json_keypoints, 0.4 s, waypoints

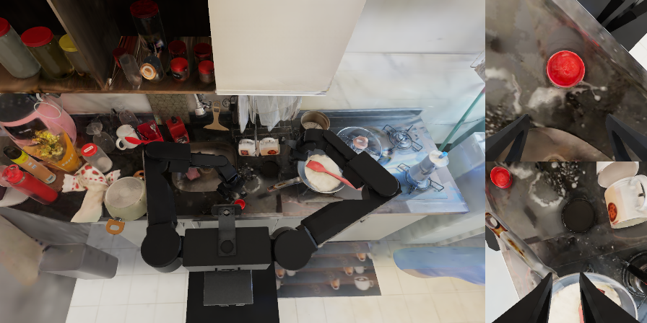R 413 -285 245, 8 27 -96, 97 -26 0, 28. L 316 -17 77, -15 -13 -98, -65 76 0, 80. Camera -172 -27 1234, 50 -3 -87, -3 -100 2
{"right": {"points": [404.2, -317.1, 360.3, 390.2, -278.6, 245.0, 436.5, -291.0, 245.2]}, "left": {"points": [334.0, -1.3, 194.3, 283.5, 21.0, 76.6, 349.0, -54.5, 76.6]}}

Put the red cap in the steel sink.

{"right": {"points": [404.2, -317.1, 360.5, 389.1, -278.2, 245.2, 437.7, -291.3, 245.4]}, "left": {"points": [318.4, -18.2, 191.8, 267.5, 4.7, 74.5, 332.0, -71.4, 74.0]}}
